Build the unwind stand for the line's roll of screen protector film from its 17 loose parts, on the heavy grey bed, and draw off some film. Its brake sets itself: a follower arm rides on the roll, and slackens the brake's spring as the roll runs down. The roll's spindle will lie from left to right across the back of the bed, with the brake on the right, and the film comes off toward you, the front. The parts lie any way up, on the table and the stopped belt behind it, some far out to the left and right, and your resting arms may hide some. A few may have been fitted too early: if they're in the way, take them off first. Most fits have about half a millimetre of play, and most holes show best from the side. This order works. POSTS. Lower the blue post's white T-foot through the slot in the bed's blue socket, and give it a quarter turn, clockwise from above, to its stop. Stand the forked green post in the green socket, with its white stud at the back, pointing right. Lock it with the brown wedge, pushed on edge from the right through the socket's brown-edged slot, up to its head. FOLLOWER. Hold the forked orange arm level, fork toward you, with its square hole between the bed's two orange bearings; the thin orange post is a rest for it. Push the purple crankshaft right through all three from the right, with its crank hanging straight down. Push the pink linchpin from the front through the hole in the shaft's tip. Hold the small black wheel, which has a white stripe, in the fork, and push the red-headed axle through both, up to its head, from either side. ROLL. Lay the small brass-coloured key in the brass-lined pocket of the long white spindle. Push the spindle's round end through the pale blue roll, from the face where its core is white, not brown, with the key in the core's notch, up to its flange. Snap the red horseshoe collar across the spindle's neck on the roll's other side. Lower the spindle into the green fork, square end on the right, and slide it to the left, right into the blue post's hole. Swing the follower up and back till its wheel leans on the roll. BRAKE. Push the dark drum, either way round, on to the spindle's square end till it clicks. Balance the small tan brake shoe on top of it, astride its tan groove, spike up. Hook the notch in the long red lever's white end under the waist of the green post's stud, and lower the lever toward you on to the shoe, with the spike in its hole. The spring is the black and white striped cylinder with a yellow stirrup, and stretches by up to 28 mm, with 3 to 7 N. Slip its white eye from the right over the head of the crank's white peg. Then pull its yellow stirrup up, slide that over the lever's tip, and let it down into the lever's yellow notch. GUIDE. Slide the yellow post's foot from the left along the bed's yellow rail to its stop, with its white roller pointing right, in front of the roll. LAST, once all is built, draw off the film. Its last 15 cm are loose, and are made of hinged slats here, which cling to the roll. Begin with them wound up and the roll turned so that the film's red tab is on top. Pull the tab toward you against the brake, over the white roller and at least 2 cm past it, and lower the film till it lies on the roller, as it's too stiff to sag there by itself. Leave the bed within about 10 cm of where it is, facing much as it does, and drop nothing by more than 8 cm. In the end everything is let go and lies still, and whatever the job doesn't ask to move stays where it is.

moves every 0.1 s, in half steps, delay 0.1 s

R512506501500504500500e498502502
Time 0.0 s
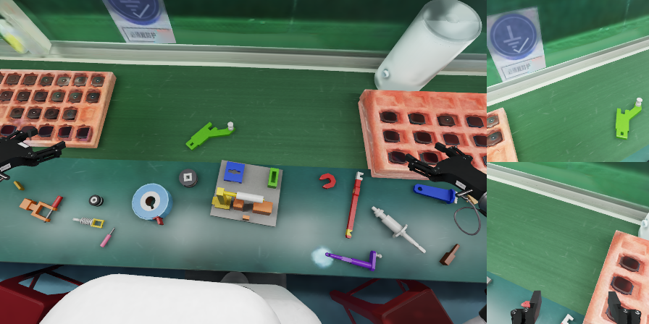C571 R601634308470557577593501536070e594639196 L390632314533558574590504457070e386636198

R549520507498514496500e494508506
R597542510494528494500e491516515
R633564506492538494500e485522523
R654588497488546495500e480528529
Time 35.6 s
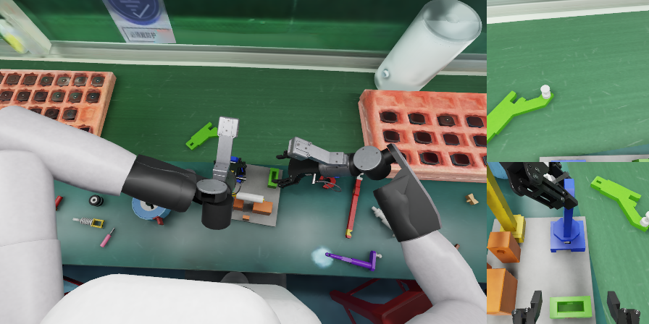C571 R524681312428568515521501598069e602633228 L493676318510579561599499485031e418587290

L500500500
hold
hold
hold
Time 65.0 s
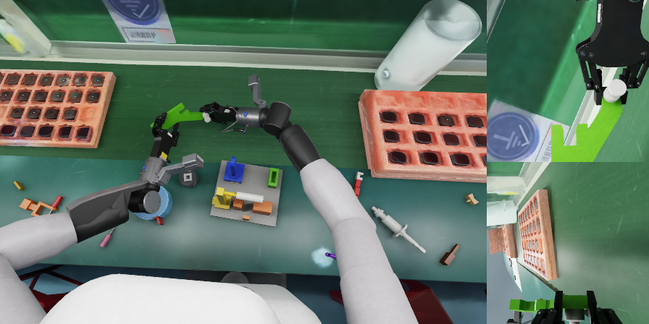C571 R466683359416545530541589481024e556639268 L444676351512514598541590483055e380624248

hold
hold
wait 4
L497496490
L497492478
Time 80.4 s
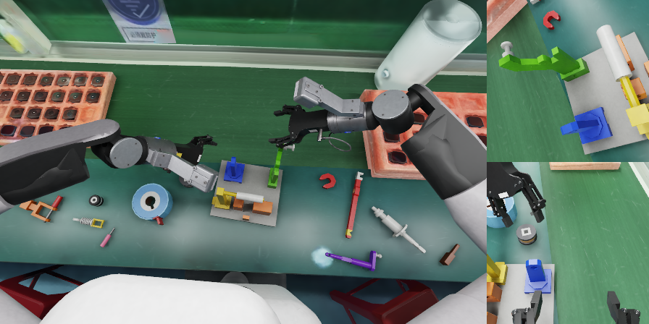C571 R517646329422560519521496598069e610604247 L478663314552582526464548420066e375587258

R435478518501512524500e476564505
R443474521502516528500e474572498
R455474525500520530500e473576488
R472476530498526530500e471580478
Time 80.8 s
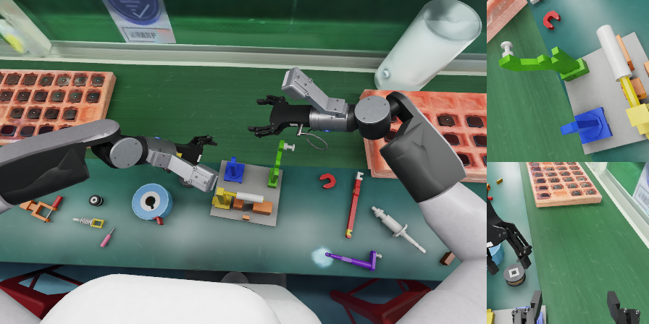C571 R505640335416545529531497595069e605616248 L478663314552582526464548420066e375587258

R494478534496530530500e468582468
R518484537494536532500e465582456
R549496541490542531500e464580442
R577514539486546529500e462576432
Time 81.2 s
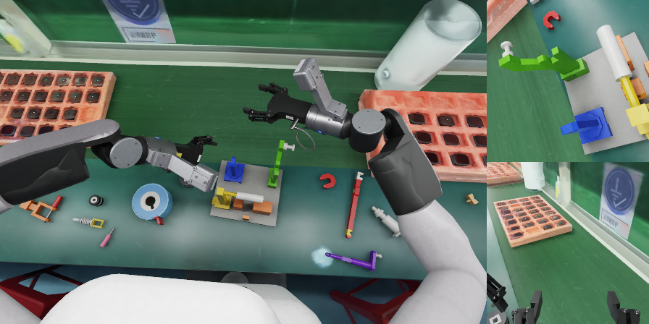C571 R506634343417528549552507585069e599632241 L478663314552582526464548420066e375587258

R604530538486550527500e459570420
R632552528481556523500e458564410
R659574514477560519500e458554400
R682590493475560518500e457542394
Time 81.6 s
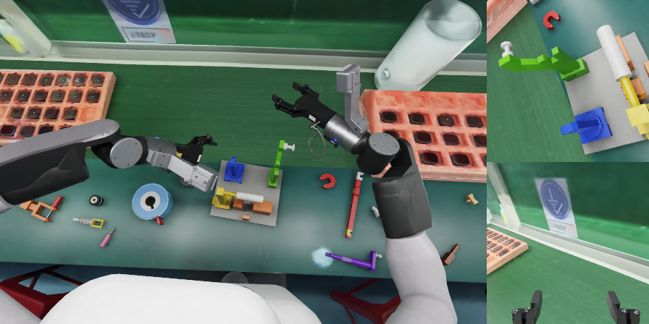C571 R529640351436522574577526559069e591645226 L478663314552582526464548420066e375587258

R698606468473562512500e457532388
R711618439470564506500e457520386
R715622409468564502500e457508386
R715622381466562498500e457496388
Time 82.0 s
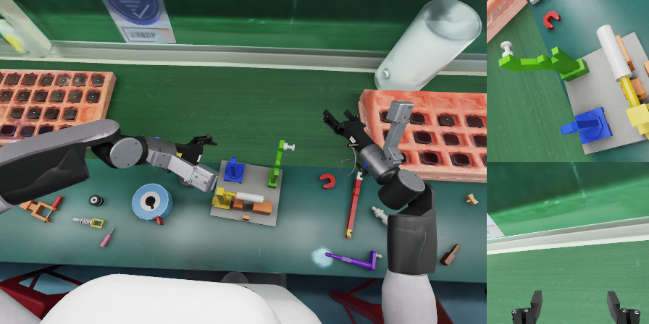C571 R569660344471534590591538515069e583650206 L478663314552582526464548420066e375587258

R710612355466560496500e459486392
R700598334465558492500e460478398
R685582316465554488500e462470404
R667564309467550486500e465466412
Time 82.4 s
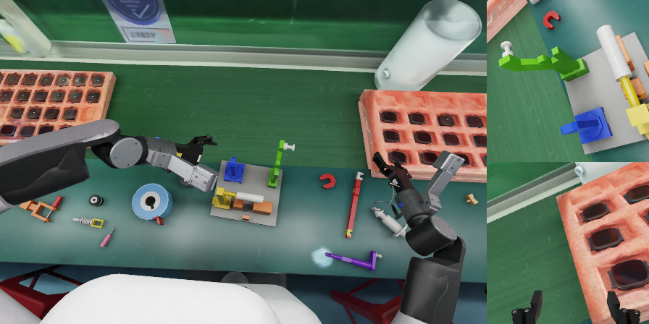C571 R610680315510555583589532468069e575648186 L478663314552582526464548420066e375587258

R647546311469544486500e467462422
R625528320471538486500e470462434
R608512335475534485500e475464443
R587502356477528487500e479466453
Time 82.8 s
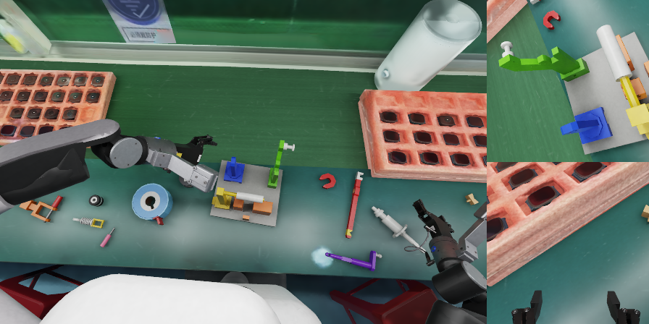C571 R639688280538567564578514438069e569641172 L478663314552582526464548420066e375587258

R565496382481522489500e484472463
R545492413488516493500e486478473
R525494446492510494500e491486485
R511498475496504498500e498494492
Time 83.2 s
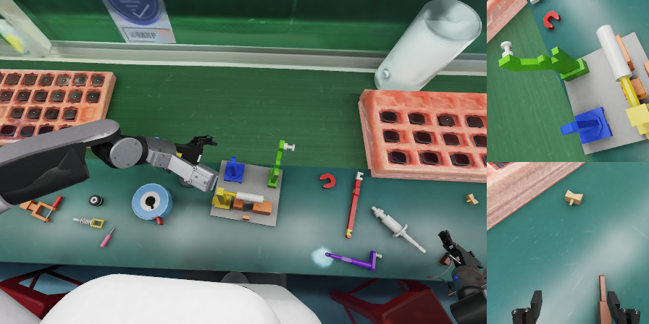C571 R651687260551570550569502427069e566637165 L478663314552582526464548420066e375587258

R504500492
R502500496
R502500496
hold
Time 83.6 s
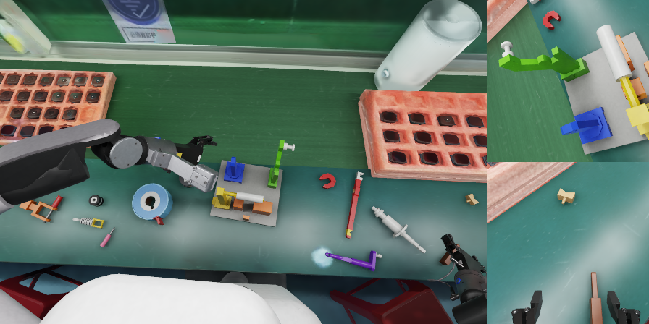C571 R651687258552571549568501427069e565635164 L478663314552582526464548420066e375587258

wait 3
R500508494e500494494
R499528480e501480482
R498552460e502462470
R496564440e502450462
R496560432e502450466
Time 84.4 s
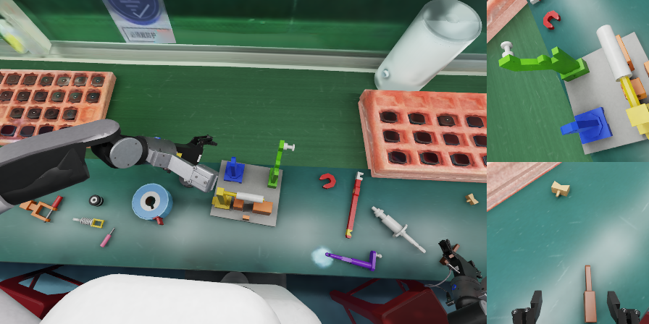C571 R652692253552570550568502426069e565631161 L478663314552582526464548420066e375587258

R495542446e501464476
R496520472e499482488
R498506494
hold
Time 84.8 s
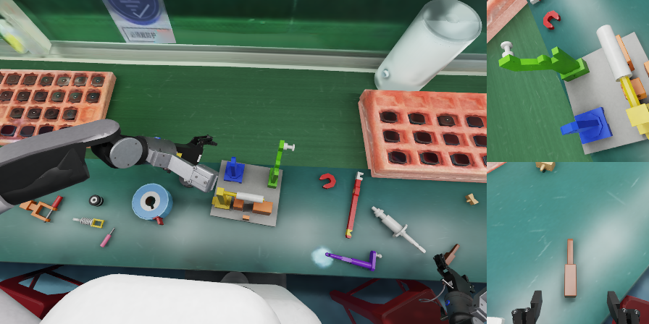C571 R651699245552571548568501426069e566625157 L478663314552582526464548420066e375587258

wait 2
R507514510504500496500e506506506
R520534527508500494500e521518519
R520540531508500494500e525522522
R511522519e515514515
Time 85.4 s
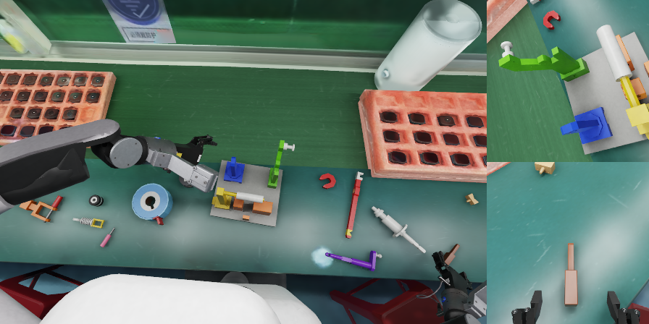C571 R654703248554567551568501426069e568627158 L478663314552582526464548420066e375587258

R502508506
hold
hold
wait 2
R502502504500500500464
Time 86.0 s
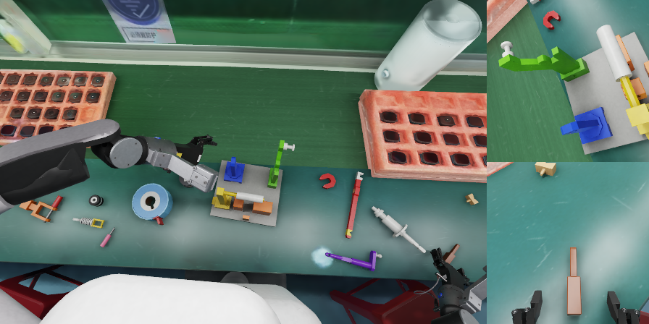C571 R655705249555566551568501426069e569628160 L478663314552582526464548420066e375587258

R504504504500500500465
R504504506500500500475
R504506506500500500493
R504506506
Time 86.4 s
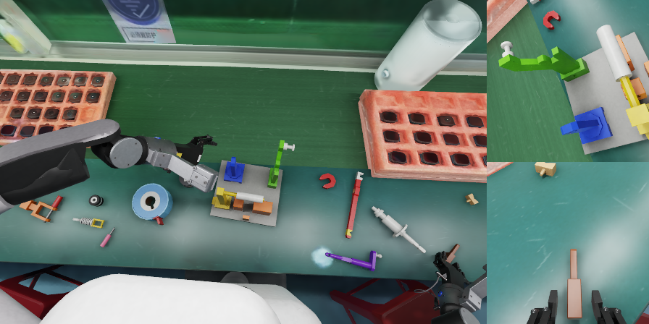C571 R655705250555566551568501426035e570629161 L478663314552582526464548420066e375587258

R504506504
R504504504500500500488
R504504506500500500488
R504506506500500500492
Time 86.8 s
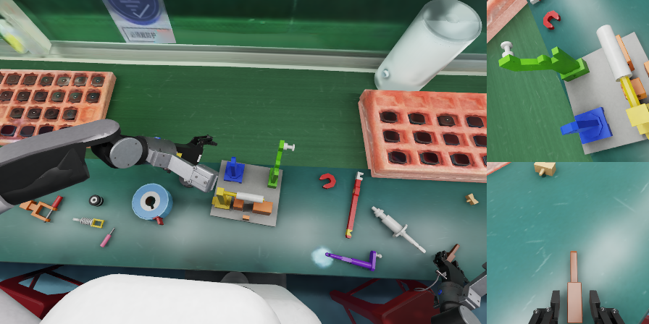C571 R656706251555566551568501426027e571629162 L478663314552582526464548420066e375587258

R502504504
hold
hold
hold
